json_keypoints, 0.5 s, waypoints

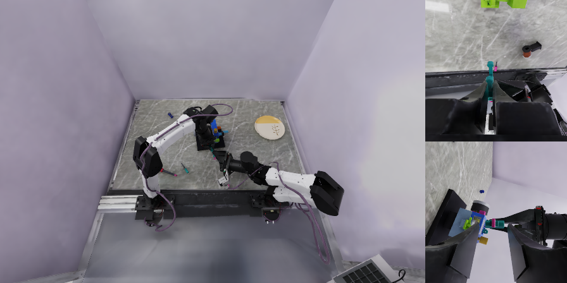R 192 -15 178, 31 92 -25, -6 28 96, 46. L 235 5 181, 7 -27 -96, 22 -94 28, 7. Camera -196 22 937, 53 -3 -85, -2 -100 2
{"right": {"points": [154.7, -124.9, 207.8, 193.8, -24.2, 145.8, 190.0, -5.5, 209.3]}, "left": {"points": [226.4, 36.7, 296.5, 238.2, -7.7, 184.8, 232.3, 17.4, 177.4]}}

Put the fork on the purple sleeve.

{"right": {"points": [153.9, -123.6, 207.7, 191.6, -21.7, 146.9, 187.3, -3.7, 210.3]}, "left": {"points": [226.5, 36.7, 296.5, 237.5, -4.6, 183.9, 233.1, 14.2, 178.4]}}
